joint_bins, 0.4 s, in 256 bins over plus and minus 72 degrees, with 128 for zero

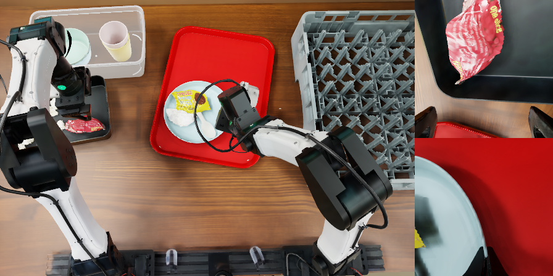R joints 31 111 55 0 9 45, 380 -45 22, 53 16 -83, -21 -93 -32, 3. L joints 13 124 107 -80 4 -83, 384 319 109, -11 -10 -99, 99 12 -12, 72. Camera 17 27 914, 32 -1 -95, -3 -100 0

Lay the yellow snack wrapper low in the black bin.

128 128 128 128 128 128 0 98 137 137 133 127 107 202
